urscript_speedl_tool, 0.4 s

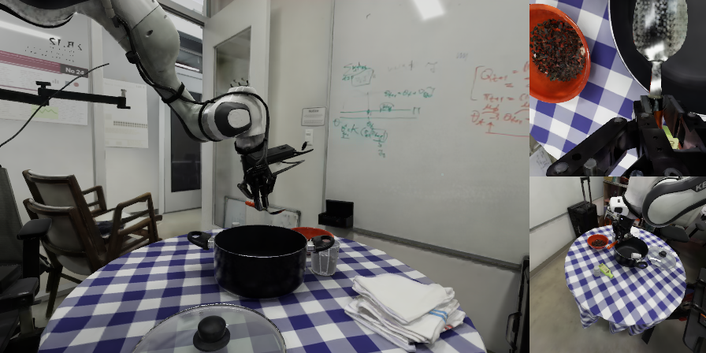R -4 166 770, 19 97 12, -81 23 -55, 14. Camera 338, 0 10 99, 100 -3 0

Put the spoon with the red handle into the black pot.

speedl(in_tool([0.118, 0.068, 0.022, -0.17, 0.03, 0.26]), a=5)
rq_move(255)
